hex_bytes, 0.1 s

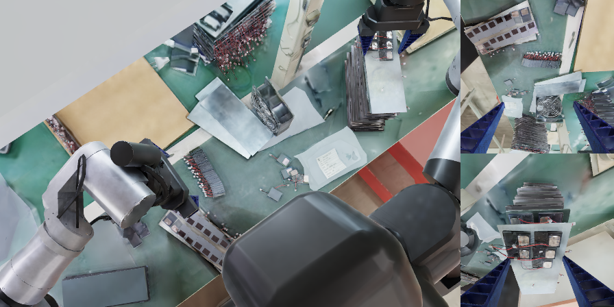R 348 922 441, 1 97 -25, 100 1 5, 79. L -102 880 140, 21 97 15, -59 0 81, 102. Camera 1119, 0 98 21, 100 0 0

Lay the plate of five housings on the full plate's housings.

81681680580080080055F8048017FF80080080000B
